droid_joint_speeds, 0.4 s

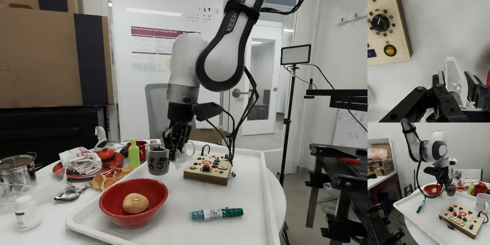R joints -6 35 5 -123 -17 166 20, 588 13 115, 13 -1 -99, 9 100 0, 26. Camera 345 492 322, 40 -90 -19, -91 -41 0

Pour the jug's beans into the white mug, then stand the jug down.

[0.00, 0.00, 0.00, 0.00, 0.00, 0.00, 0.00, 1.00]
